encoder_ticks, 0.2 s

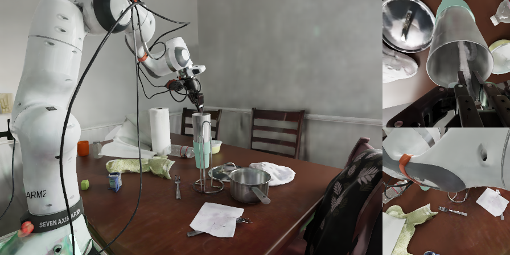R joints 0 16 16 -100 -21 132 48, 697 143 296, 32 -12 -94, 35 94 0, 16. Camera -122 -620 443, 69 70 -21, 71 -71 -4
2052,2232,2225,908,1809,3550,2596,16

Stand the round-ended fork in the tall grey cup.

2058,2233,2215,877,1783,3579,2634,0
